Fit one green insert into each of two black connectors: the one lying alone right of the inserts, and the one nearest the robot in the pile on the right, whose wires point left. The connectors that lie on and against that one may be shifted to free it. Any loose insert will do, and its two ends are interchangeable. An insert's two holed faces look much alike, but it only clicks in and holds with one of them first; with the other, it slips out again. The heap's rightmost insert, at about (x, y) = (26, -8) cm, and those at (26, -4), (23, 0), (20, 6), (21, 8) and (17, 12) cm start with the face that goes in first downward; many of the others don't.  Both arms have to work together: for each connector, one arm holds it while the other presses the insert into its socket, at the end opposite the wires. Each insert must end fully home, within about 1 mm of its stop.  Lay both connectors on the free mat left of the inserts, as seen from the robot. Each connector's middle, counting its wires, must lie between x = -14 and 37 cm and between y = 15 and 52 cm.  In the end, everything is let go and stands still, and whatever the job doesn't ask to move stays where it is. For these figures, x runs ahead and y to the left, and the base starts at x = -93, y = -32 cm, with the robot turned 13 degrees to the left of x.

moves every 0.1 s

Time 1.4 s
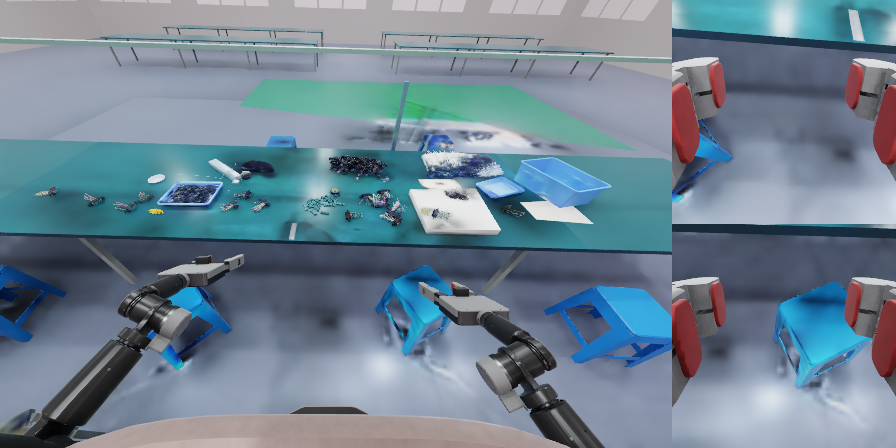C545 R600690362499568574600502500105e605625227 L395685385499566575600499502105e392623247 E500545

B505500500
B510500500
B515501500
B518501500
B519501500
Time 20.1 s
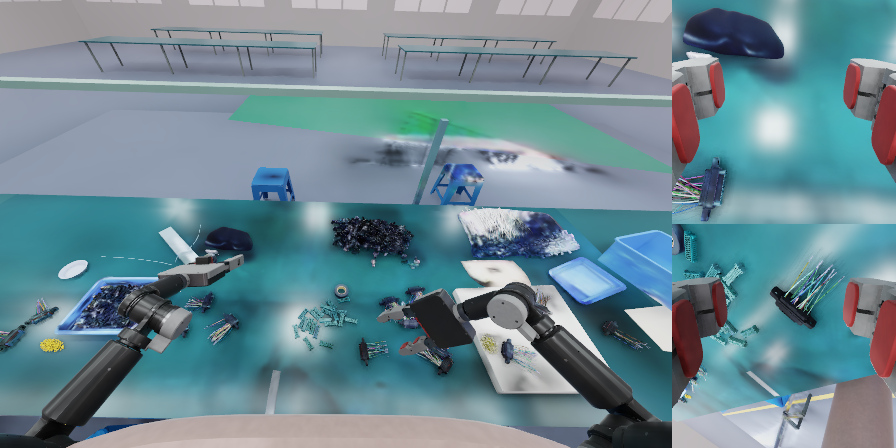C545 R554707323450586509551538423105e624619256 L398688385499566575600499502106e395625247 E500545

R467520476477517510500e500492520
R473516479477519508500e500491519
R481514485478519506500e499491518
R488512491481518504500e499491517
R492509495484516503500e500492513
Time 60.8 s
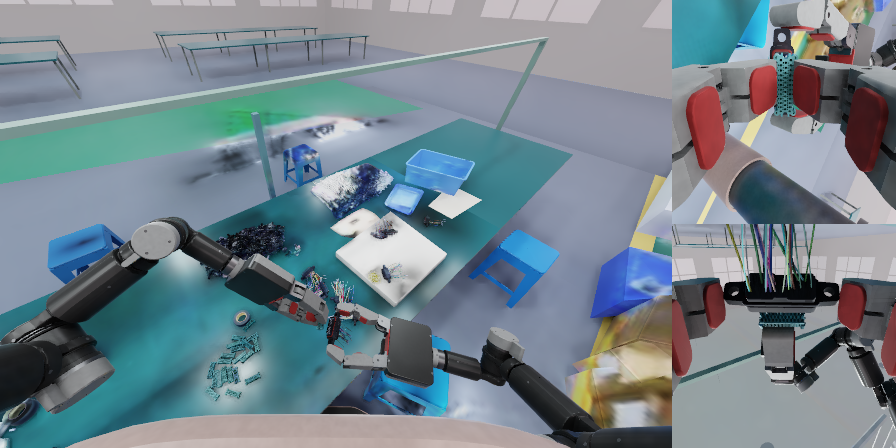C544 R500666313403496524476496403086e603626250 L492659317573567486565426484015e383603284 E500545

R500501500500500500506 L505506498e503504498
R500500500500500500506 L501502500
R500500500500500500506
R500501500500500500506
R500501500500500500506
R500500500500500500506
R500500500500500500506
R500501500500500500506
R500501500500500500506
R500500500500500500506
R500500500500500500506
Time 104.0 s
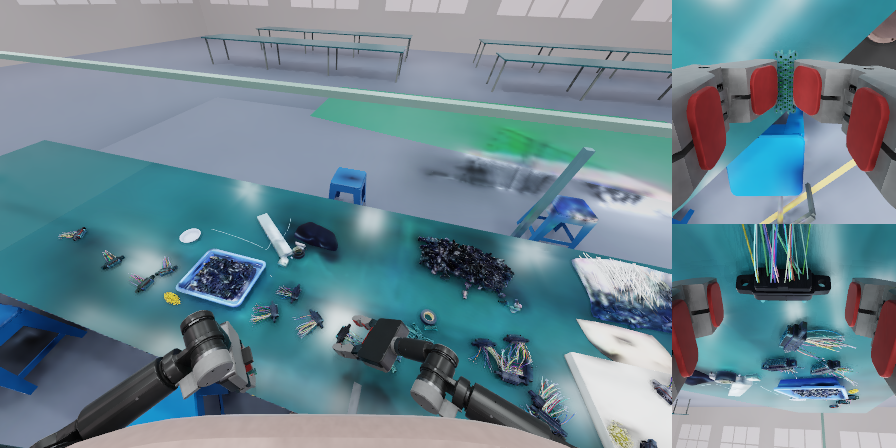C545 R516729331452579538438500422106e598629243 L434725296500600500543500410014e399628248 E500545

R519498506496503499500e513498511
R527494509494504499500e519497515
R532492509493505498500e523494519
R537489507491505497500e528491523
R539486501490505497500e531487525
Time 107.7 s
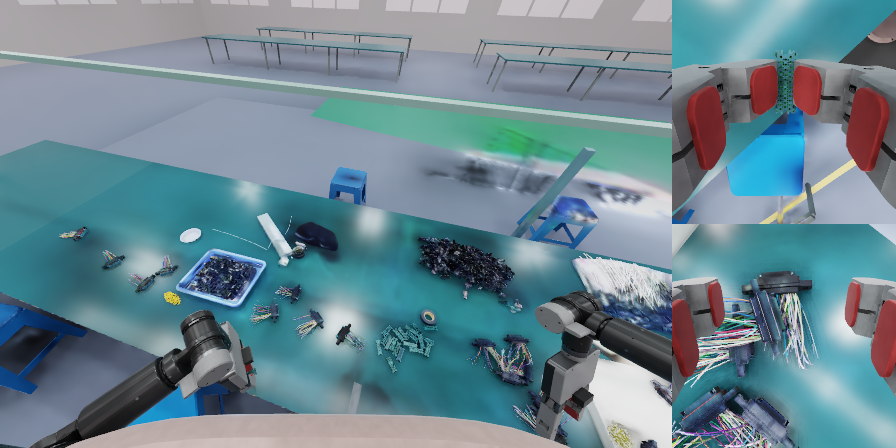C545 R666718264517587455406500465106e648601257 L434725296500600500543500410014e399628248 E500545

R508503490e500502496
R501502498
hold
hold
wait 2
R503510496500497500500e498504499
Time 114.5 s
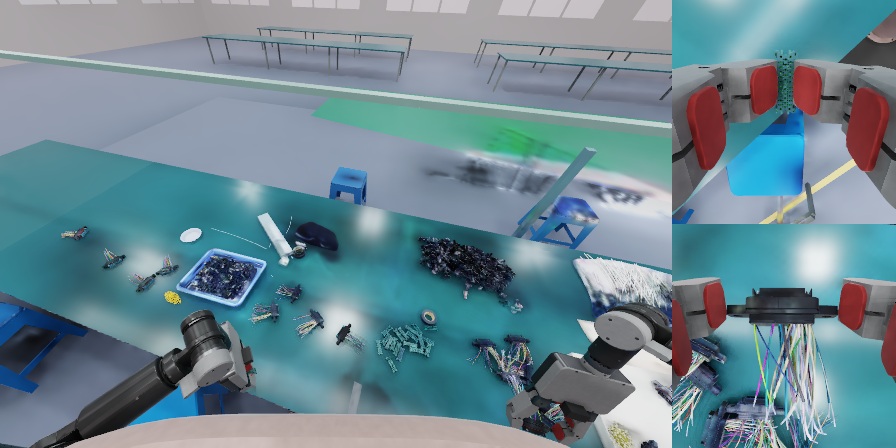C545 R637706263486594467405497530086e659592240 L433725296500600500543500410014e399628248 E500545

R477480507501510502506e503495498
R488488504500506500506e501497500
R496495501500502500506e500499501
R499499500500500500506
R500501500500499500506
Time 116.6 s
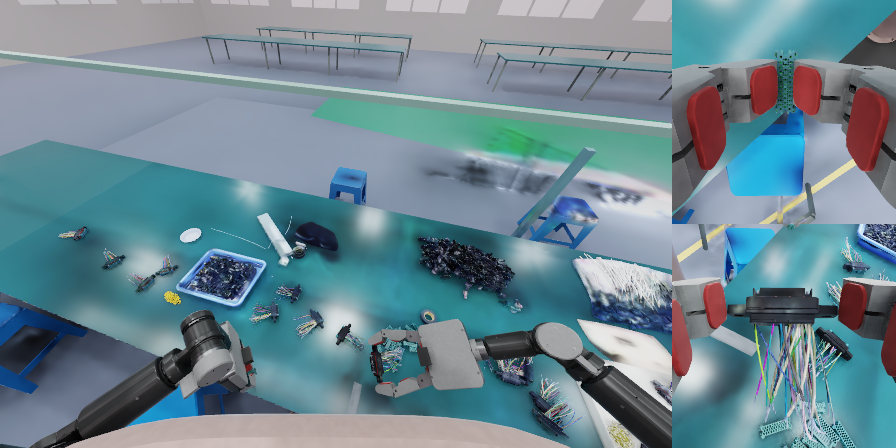C545 R530689299417555506495481598086e633620237 L433725296500600500543500410014e399628248 E500545

R428452532487518520506e469517503
R440453528488514518506e471514504
R453459523490511515506e476510503
R468469517492508511506e483507502
R482481510495504507506e490504501
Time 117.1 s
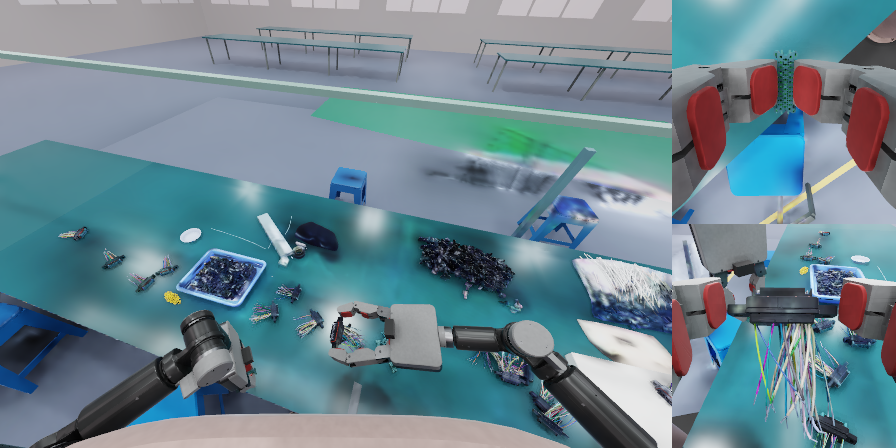C545 R504668312407533517519503598086e621625238 L433725296500600500543500410014e399628248 E500545

R493493504498502502506e496502501
R499499501500501500506
R500500500501500500506
R500500500500499500506
R500500499500500500506
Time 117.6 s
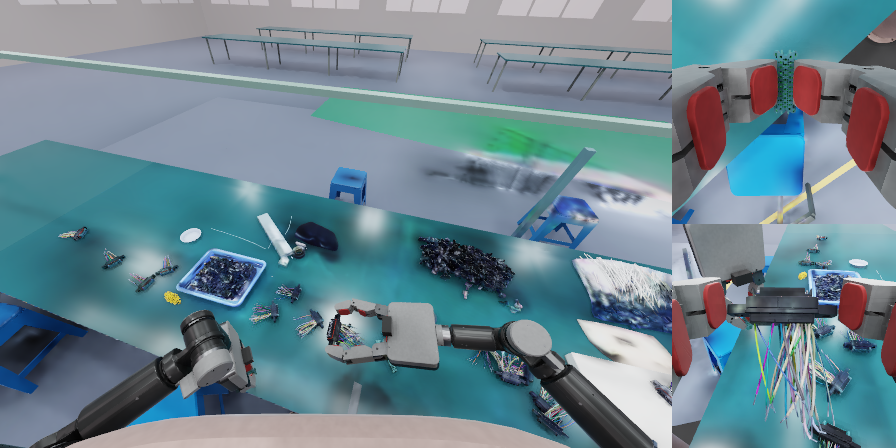C545 R503667312407532518520503598086e620626238 L433725296500600500543500410014e399628248 E500545

R500500500500500500506
R499501500500500500506
R500501500500500500506
R500500499500500500506
R500500500500500500506
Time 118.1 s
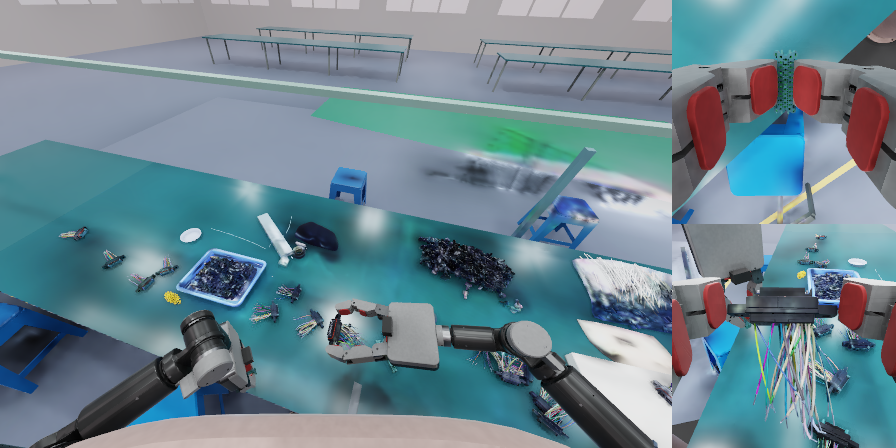C545 R503667312407532518520503598086e620626238 L433725296500600500543500410014e399628248 E500545

R500500500500500500506
R500501500500500500506
R500500500500500500506
R500501500500500500506
R500501500500500500506
R500499500500500500506
R500500500500500500506 L503499502500499499500e500500502
R500501500500500500506 L511497506500495497500e498499506
R500501500500500500506 L521492511499490493500e495496513
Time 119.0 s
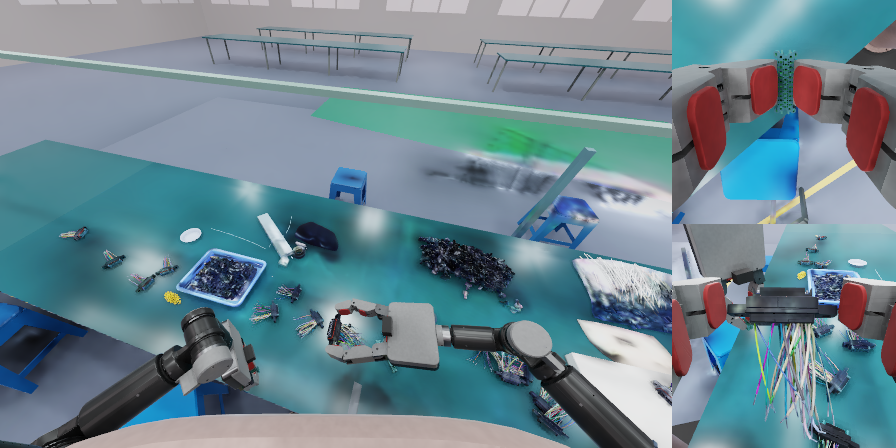C545 R503667312407532518520503598086e620626238 L436724297502600500546499411014e399628249 E500545

R500500500500500500506 L530486516498487489500e492494518
R500500500500500500506 L537479519497484487500e489492521
R500501500500500500506 L544470522496481485500e487489525
R500500500500500500506 L547462523495480483500e486487525
R500500500500500500506 L549453522493479482500e485485527
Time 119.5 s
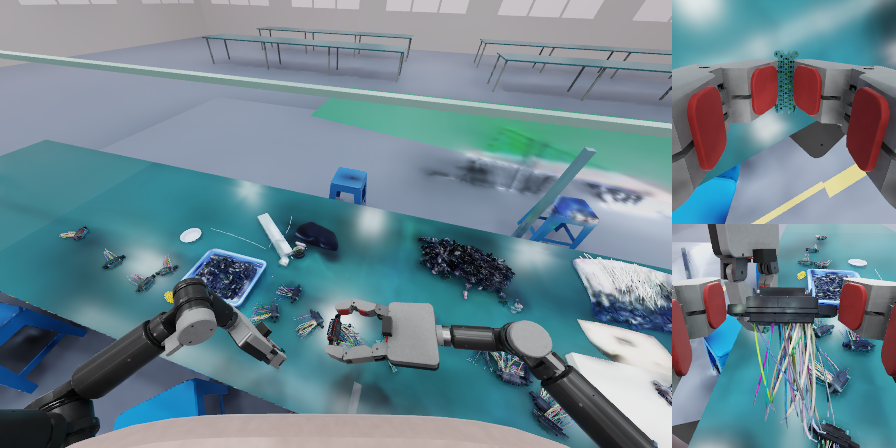C545 R503667312407532518520503598086e620626238 L461708307532595497571473435014e392622263 E500545

R500500500500500500506 L549445521491479482500e486482528
R500501500500500500506 L548440517489481482500e487481527
R500501500500500500506 L542438514488483483500e487480525
R500500500500500500506 L536438511488486485500e488480521
R500500500500500500506 L532442506489488487500e490482518
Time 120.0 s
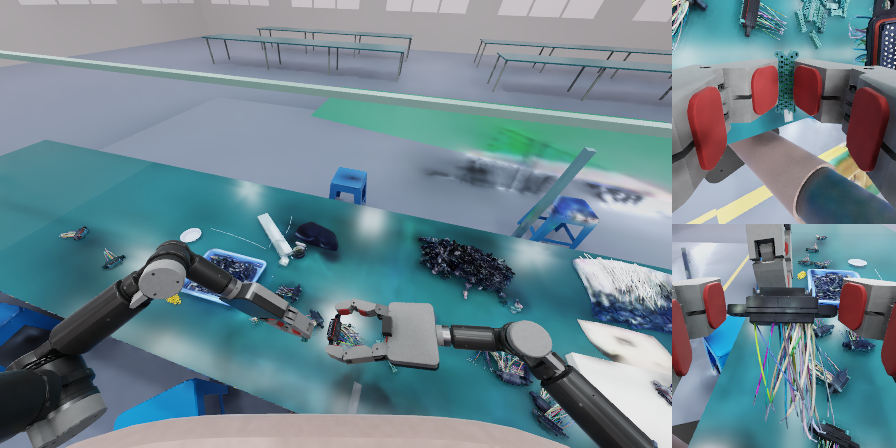C545 R503667312407532518520503598086e620626238 L485676314562578493574439470014e386612275 E500545

R500501500500500500506 L524451505491490490500e491485514
R500500500500500500506 L516463502492494493500e494488510
R500500500500500500506 L510478501495497496500e497493506
R500501500500500500506 L504491501e498498502
R500501500500500500506
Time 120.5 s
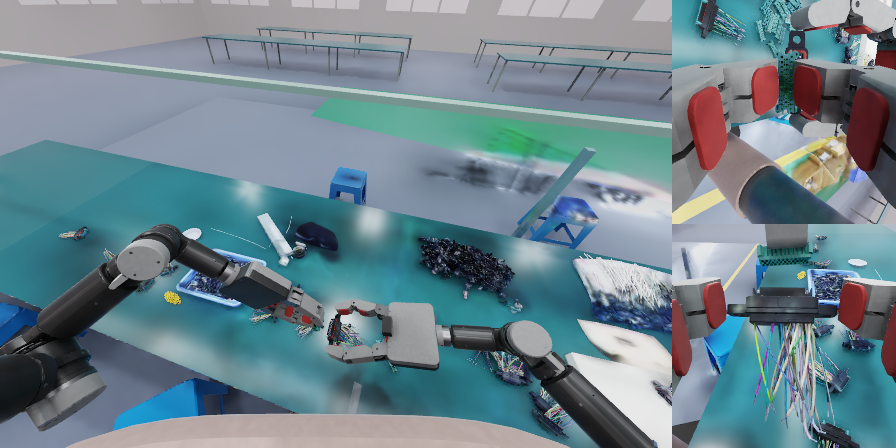C545 R503667312407532518520503598086e620626238 L492661315570571492569430482014e384607280 E500545

R500500500500500500506
R500500500500500500506
R500501500500500500506
R500500500500500500506 L504502499499501500500e504500502
R500500500500500500506 L512504497496503499500e513496509
R500501500500500500506 L514504496496504499500e514494510
R500500500500500500506 L508501498e508496506
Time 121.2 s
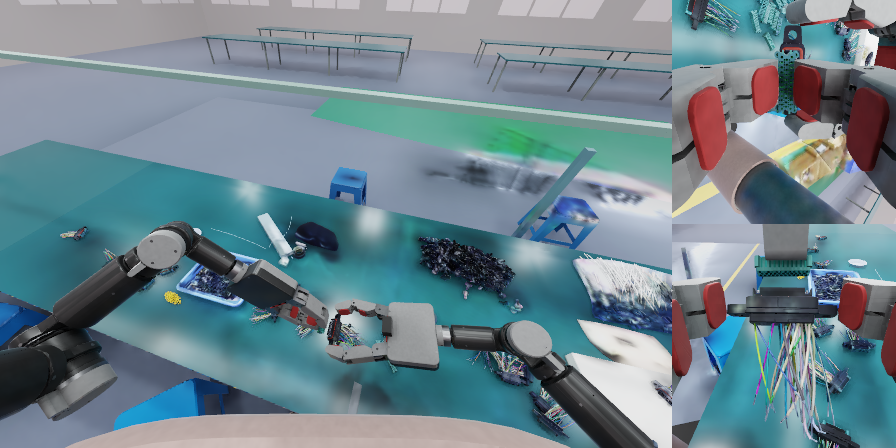C545 R503667312407532518520503598086e620626238 L495663314570570486568429483014e387605282 E500545

R500500500500500500506 L502500500
R500500500500500500506
R500500500500500500506
R500501500500500500506
R500501500500500500506 L503501499e502501500
R500500500500500500506 L507505498e505503499
R500500500500500500506 L508506497e505504499
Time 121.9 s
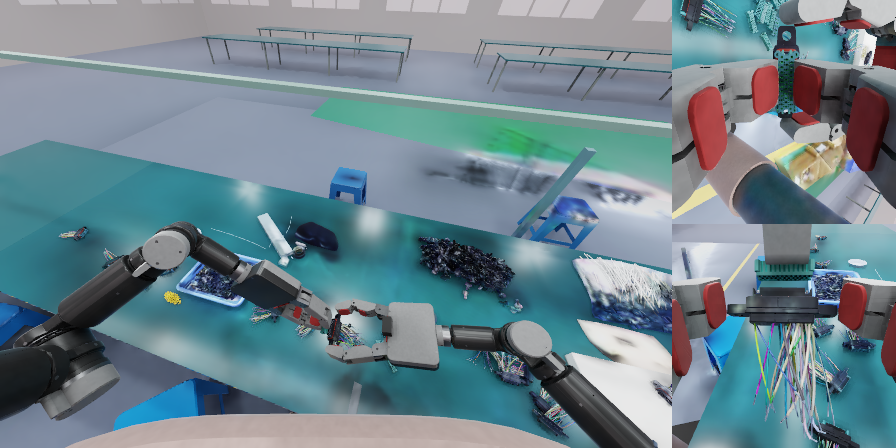C545 R503667312407532518520503598086e620626238 L497663314570570486568429482014e389605282 E500545

R500500500500500500506 L505503498e503502499
R500501500500500500506
R500501500500500500506
R500500500500500500506
R500500500500500500506
R500501500500500500506
R500500500500500500506 L500502500e500501499
R500500500500500500506 L500504499e500502499
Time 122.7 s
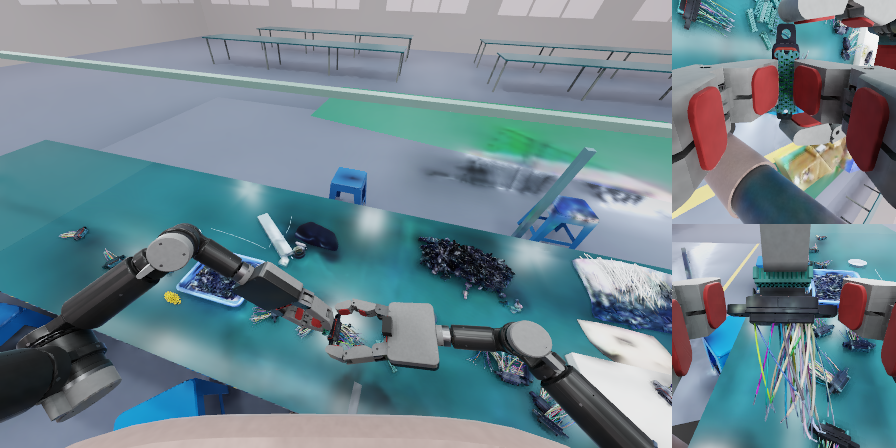C545 R503667312407532518520503598086e620626238 L498664313570570486568429483014e389606282 E500545

R500500500500500500506 L500504499e500502498
R500501500500500500506 L500502500e500501499
R500501500500500500506
R500500500500500500506
R500500500500500500506
R500501500500500500506
R500500500500500500506 L501502499e501501499
R500500500500500500506 L504504499e503502499
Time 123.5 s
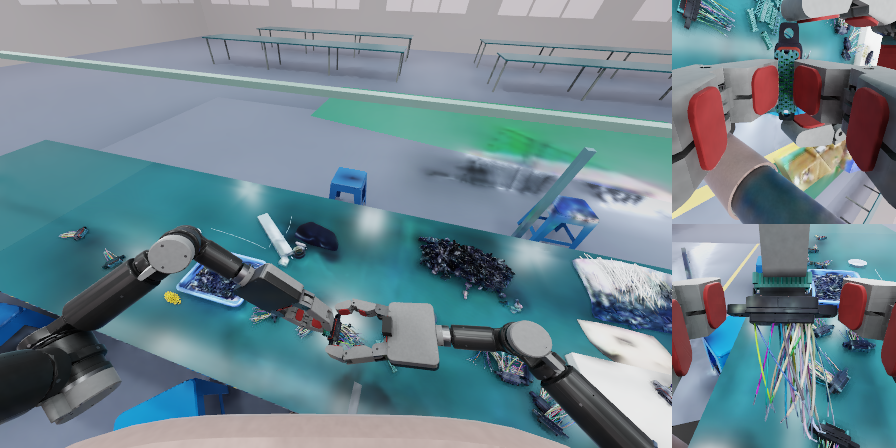C545 R503667312407532518520503598086e620626238 L499665313570570486568429483014e390606282 E500545

R500500500500500500506 L505504499e504502500
R500501500500500500506 L503502500e502501500
R500501500500500500506
R500500500500500500506
R500500500500500500506
R500500500500500500506
R500500500500500500506 L501501500
R500501500500500500506 L502502499
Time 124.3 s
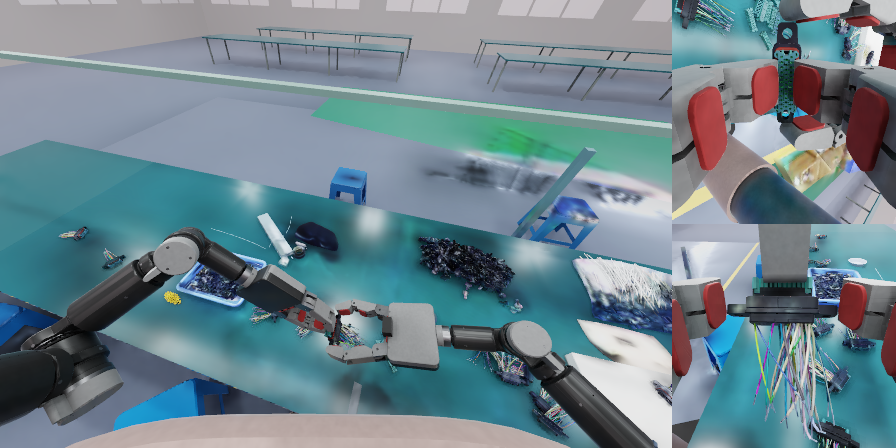C545 R503668312407532518520504598086e620626238 L500666313570570486568429483014e391607282 E500545

R500501500500500500506 L502502499
R500500500500500500506
R500500500500500500506 L498499501500500500517
R500500500500500500506 L496497501500500500517
R500500500500500500506 L495496501500499500536
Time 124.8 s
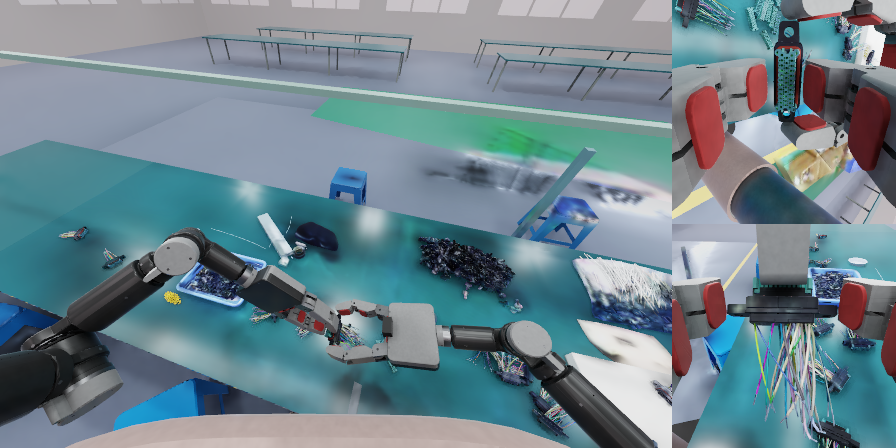C545 R503668312407532518520504598086e620626238 L499666313570570486568429483041e390607282 E500545

R500501500500500500506 L494496502500499500529
R500501500500500500506 L494495501500500500540
R500500500500500500506 L493494502500500500540
R500500500500500500506 L495495502500500500525
R500501500500500500506 L496497501500500500509
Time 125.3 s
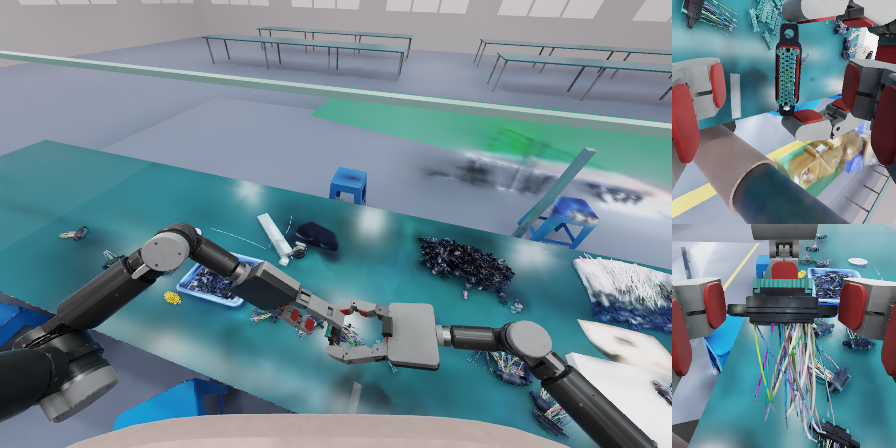C545 R503667312407532518520504598086e620626238 L496664314570570486568429483104e388606282 E500545

R500501500500500500506 L498498501
R500500500500500500506
R500500500500500500506
R500500500500500500506
R500500500500500500506
R500501500500500500506 L499502504505505499500
R500501500500500500506 L498502508510511498500
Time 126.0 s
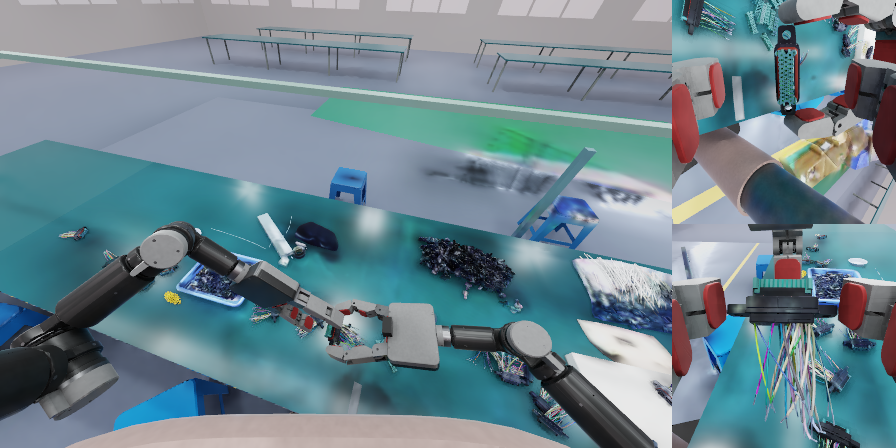C545 R503667312407532518520504598086e620626238 L495663315570570486566429475106e388605283 E500545

R500500500500500500506 L497502509511512497500
R500500500500500500506 L498502509512511497500
R500501500500500500506 L498502509512511497500
R500500500500500500506 L498502509512512497500
R500500500500500500506 L498502509512512497500
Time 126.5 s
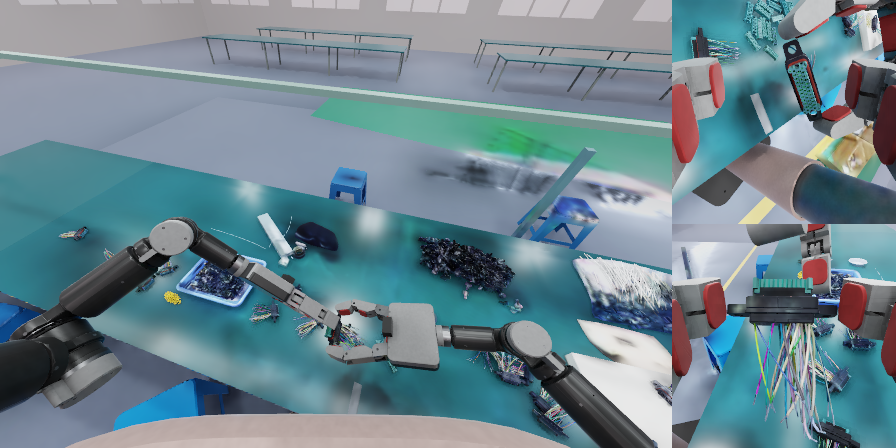C545 R503667312407532518520504598086e620626238 L494664319570570486554434448106e388603285 E500545

R500501500500500500506 L498503509511511497500
R500500500500500500506 L499502505506506498500
R500500500500500500506 L500501505505505498500
R500500500500500500506 L500503506508508498500
R500501500500500500506 L500502505507507498500
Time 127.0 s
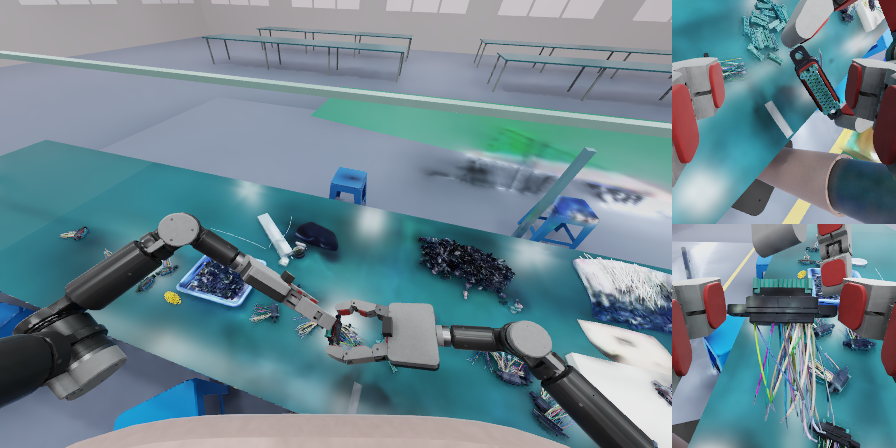C545 R503667312407532518520504598086e620626238 L493666322571569485540443429106e390600287 E500545

R500501500500500500506 L500501505507507498500
R500500500500500500506 L500502505507507499500
R500500500500500500506 L500502505506506499500
R500500500500500500506 L500502504505505498500
R500501500500500500506 L500501503504504498500
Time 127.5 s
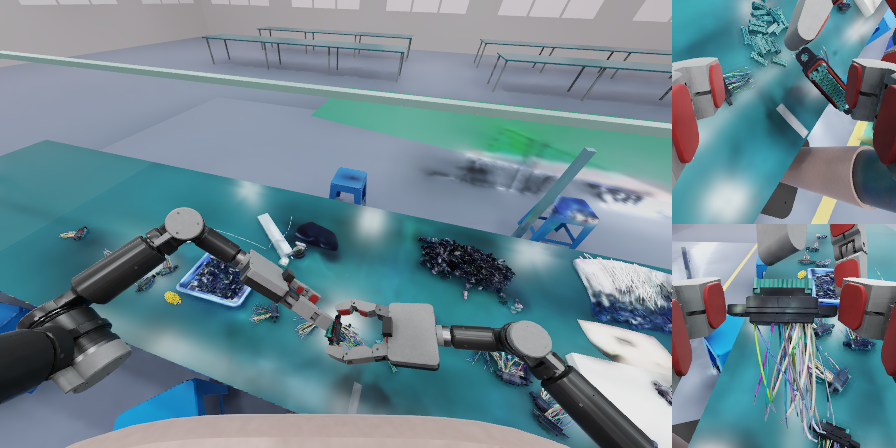C545 R503667312407532518520504598086e620626238 L493666325572568485530450419106e391599288 E500545

R500501500500500500506 L500502503504504499500
R500500500500500500506 L500502503505505499500
R500500500500500500506 L500501503504504499500
R500501500500500500506 L500501503503503499500
R500500500500500500506 L500501503503503499500
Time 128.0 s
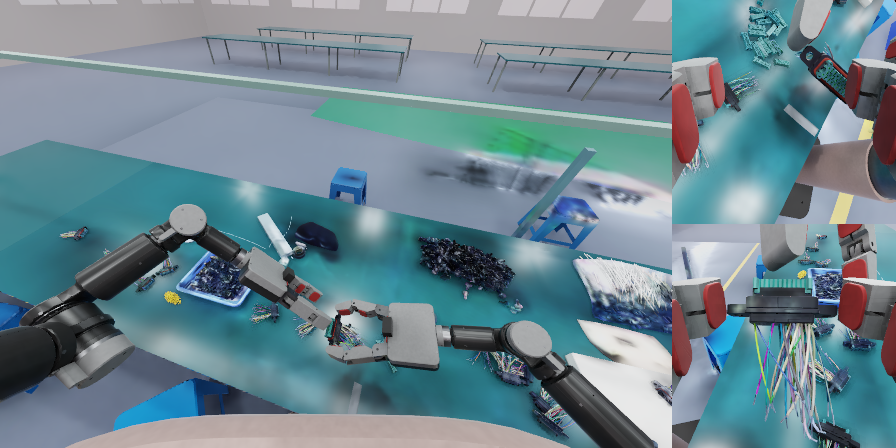C545 R503667312407532518520504598086e620626238 L493667326572568484522456413106e392597289 E500545

R500500500500500500506
R500500500500500500506 L501501501502502500500
R500500500500500500506 L501502501503503500500
R500501500500500500506 L501502501503503499500
R500501500500500500506 L501501502502502499500
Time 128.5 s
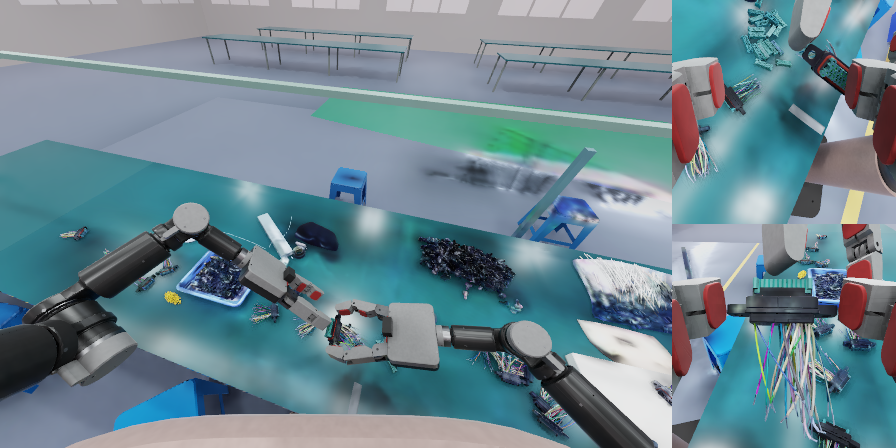C545 R503667312407532518520504598086e620626238 L493668327572568484518460410106e394597290 E500545

R500500500500500500506 L501501502502502499500
R500500500500500500506 L501501502503503499500
R500500500500500500506 L500502502503503500500
R500500500500500500506 L501502502503502500500
R500501500500500500506 L501502501502502499500
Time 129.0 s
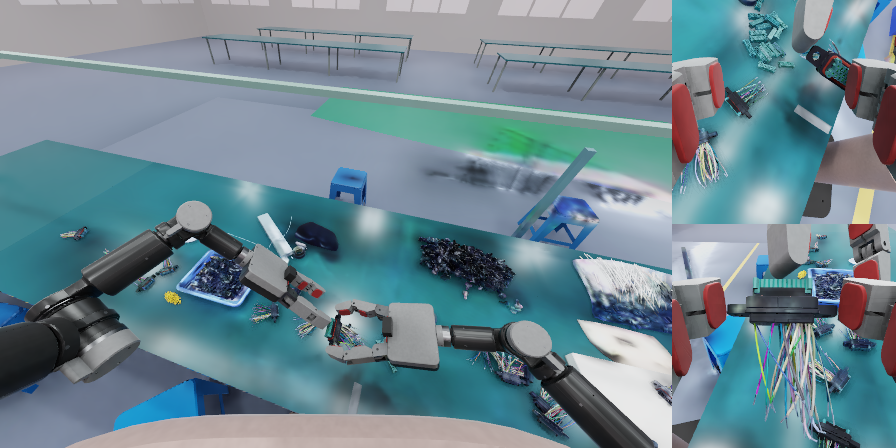C545 R503667312407532518520504598086e620626238 L494668328572568484513464408106e395596290 E500545

R500501500500500500506
R501500500500500500506
R500500500500500500506
R500501500500500500506
R500500500500500500506
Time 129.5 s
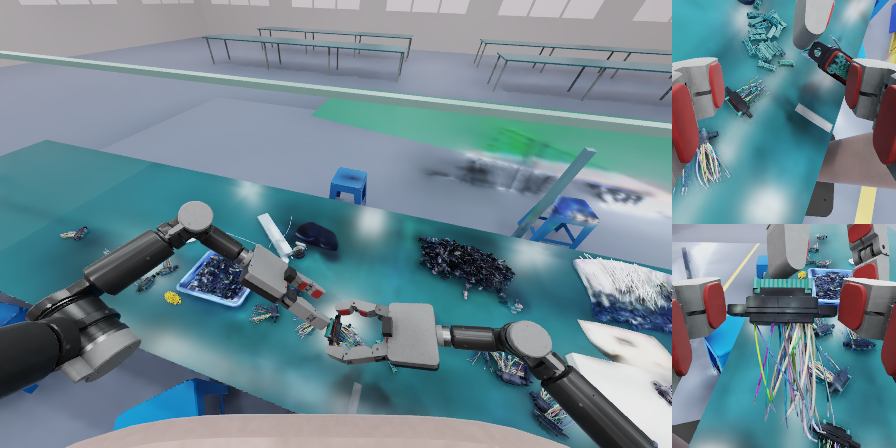C545 R503667312407532518520504598086e620626238 L493669328572568484513465407106e395596290 E500545

R500500500500500500506
R500500500500500500506 L506505500e505500501
R500501500500500500506 L516515497e514502500
R500501500500500500506 L517516495e515504499
R500500500500500500506 L509508496e508502499
R499498500500500501506 L503502499
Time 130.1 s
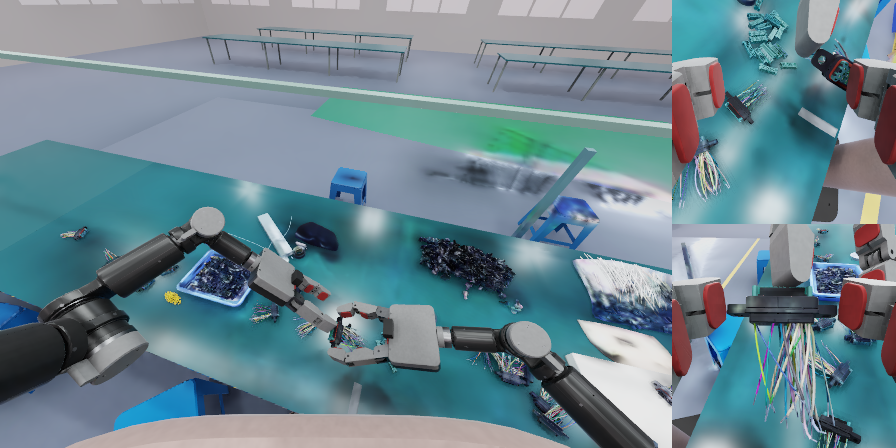C545 R504670312408534518520504598086e620626238 L498673328572568485512466407106e399596290 E500545

R499497500500500501506 L502501499
R498497501500500501506 L502501499
R498497501500500501506 L502501499
R498497500500500500506
R498497500500500500506
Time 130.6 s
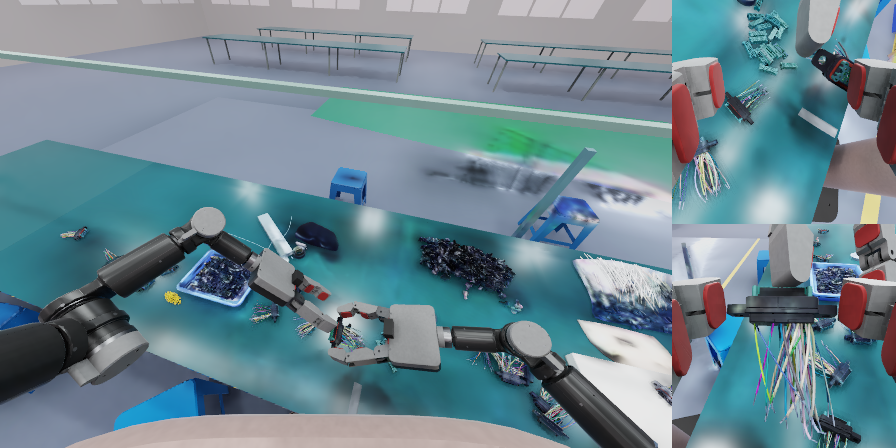C545 R505670312407534518520504598086e620625238 L498673328572568485512466407106e399596290 E500545

R498497501500500501506
R498498501500500501506
R498498500500500501506
R498497500500500501506
R498497501500500500506
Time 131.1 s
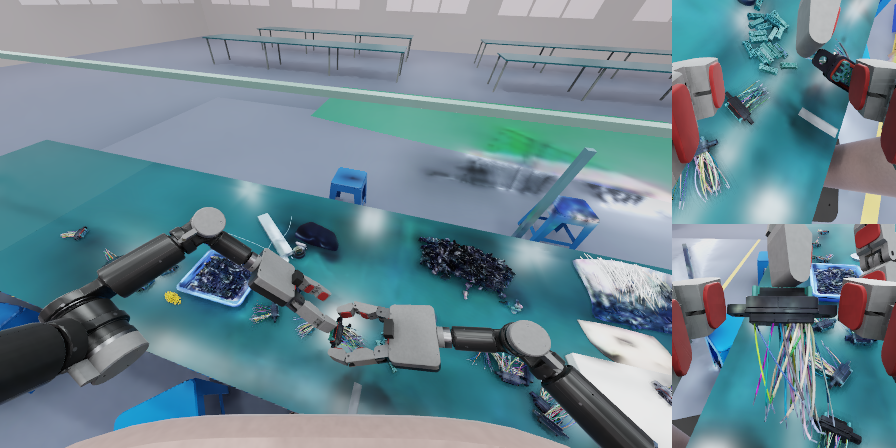C545 R505670312407533517520504598086e620625238 L498673328572568485512466407106e399596290 E500545

R498497501500500500506
R498497500501500501506
R498497500500500501506
R498497500500500501506
R498497501500500501506
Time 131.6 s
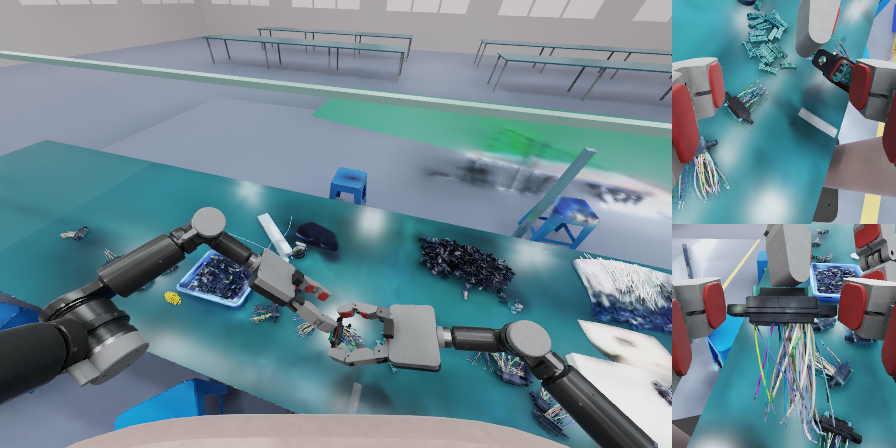C545 R505670312407533517520504598086e620625238 L498673328572568485512466407106e399596290 E500545

R498497501500500500506
R498497500500500500506 L499497499e498501500
R498497500501500501506 L494489499e490502498
R499498501501500501506 L487481497e481504496
R500499501500500500506 L482477493e475505494
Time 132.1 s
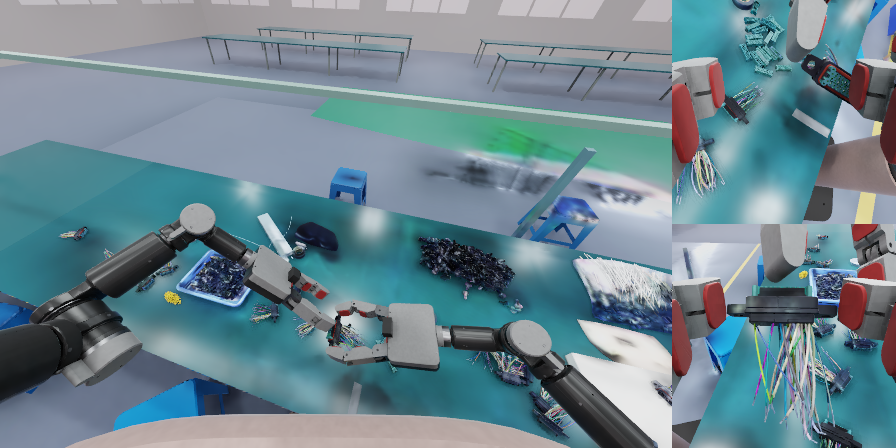C545 R503668312407532518520504598086e620626238 L496667327572567484513465407106e395597290 E500545

R500500500500500500506 L480478490e473505492
R500500500500500500506 L482482489e476504493
R500501500500500500506 L488489492e485502495
R500501500500500500506 L495497496e495501498
R500500500500500500506
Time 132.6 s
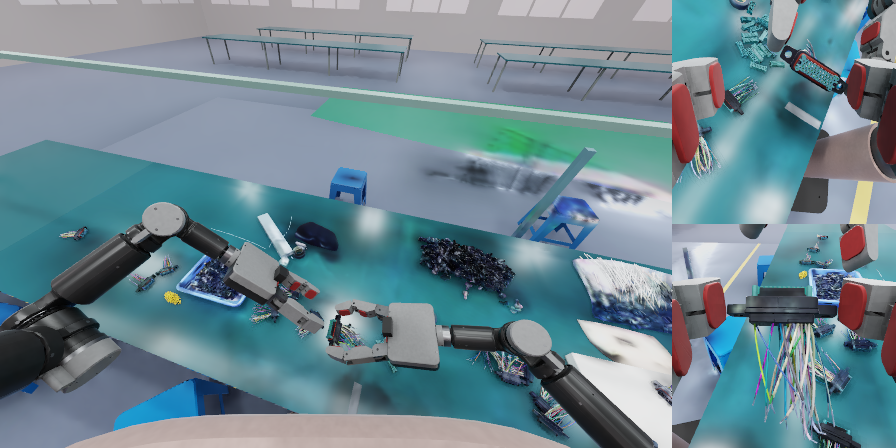C545 R503667312407532518520504598086e620626239 L489660323572567485513465407106e386598287 E500545

R500500500500500500506
R500501500500500500506
R500501500500500500506
R500500500500500500506 L478500501e489498498
R500500500500500500506 L432496502499500501500e463491492
R500501500500500500506 L404487502e448484486
R499500500500500500506 L422483502501499500500e457485486
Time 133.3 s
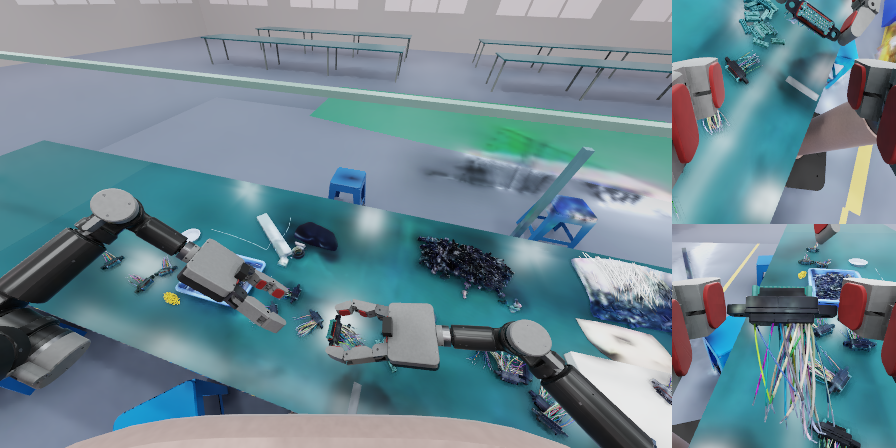C545 R503667312407532518520504598086e620626239 L461657322572568483513464407106e372595284 E500545

R500500500500500500506 L468492502e482494492
R500500500500500500506 L493498501
R500501500500500500506
R500501500500500500506
R500500500500500500506
R499504499499500499506e498501500
R497517498498499497506e494502502
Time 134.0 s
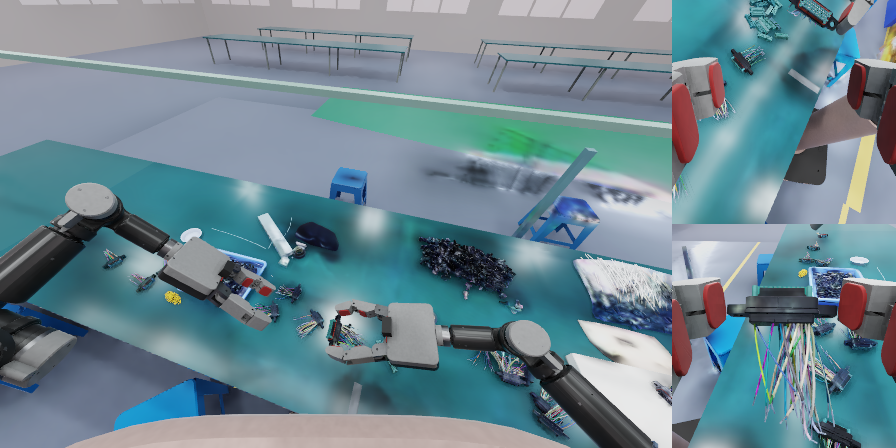C545 R503669312407533518520504598086e619626239 L456656323572568484513465407106e368593282 E500545

R493531495496499494506e488503506
R490544491495498491506e482505507
R488553487495496489506e476505511
R487557483494495487506e472504513
R487560480494494485506e469502515
